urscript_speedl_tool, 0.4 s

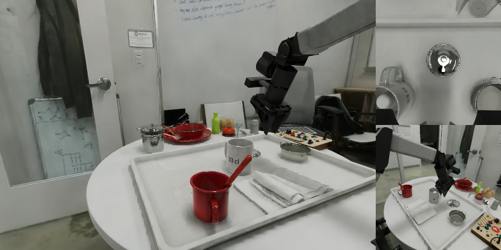R 264 186 619, -16 91 39, 92 0 39, 33. Camera 316, -1 25 97, 100 3 0

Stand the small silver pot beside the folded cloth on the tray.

speedl(in_tool([-0.032, 0.084, 0.032, -0.08, -0.10, 0.16]), a=5)
rq_move(134)
